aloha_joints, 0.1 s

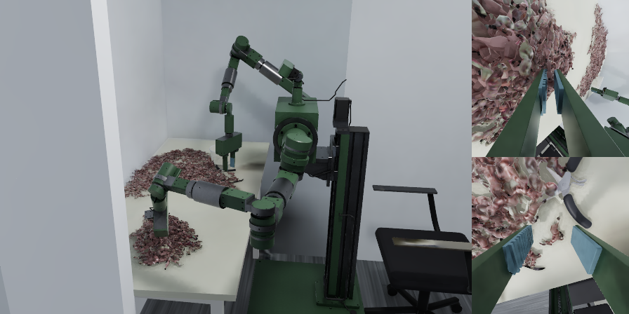R joints 34 84 -38 -111 116 51 110, 307 -180 44, 1 0 -100, -44 -90 0, 50. L joints -10 10 10 -105 -129 63 -29, 435 456 79, 18 -68 -71, 18 -69 70, 10. Camera -1 1768 811, 13 -93 -34, -99 -14 0
[-0.180, 0.167, 0.175, -1.827, -2.258, 1.108, -0.508, 0.11, 0.590, 1.473, -0.662, -1.931, 2.031, 0.888, 1.923, 0.58]

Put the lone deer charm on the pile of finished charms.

[-0.180, 0.167, 0.175, -1.827, -2.258, 1.107, -0.508, 0.28, 0.576, 1.464, -0.679, -1.927, 2.025, 0.880, 1.925, 0.30]
